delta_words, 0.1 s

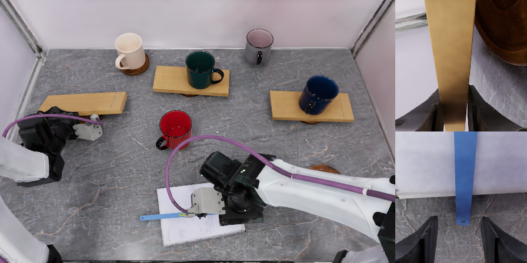R 127 694 163, 0 100 0, -8 0 100, 37. L -417 667 442, -7 37 93, 2 93 -37, 16. Camera 718, 0 87 49, 100 1 0

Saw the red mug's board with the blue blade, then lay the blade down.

R right 1 down 9 away 4 tipright 1 close 1 L up 49 away 1 tipaway 0 close 16
